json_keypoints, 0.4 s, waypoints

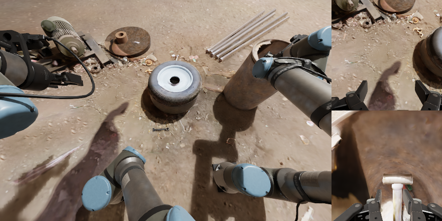R 548 -592 254, 46 -25 -85, -70 -69 -18, 43. L 371 365 416, 48 0 -88, 2 -100 1, 88. Camera 63 28 772, 44 -2 -90, -7 -100 -1
{"right": {"points": [492.6, -562.3, 356.0, 570.1, -570.3, 259.5, 526.1, -613.9, 248.3]}, "left": {"points": [312.8, 364.4, 520.8, 371.9, 311.0, 416.2, 369.5, 418.6, 415.2]}}

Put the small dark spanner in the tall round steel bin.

{"right": {"points": [476.1, -533.2, 467.9, 558.0, -545.4, 375.6, 513.3, -587.6, 362.9]}}
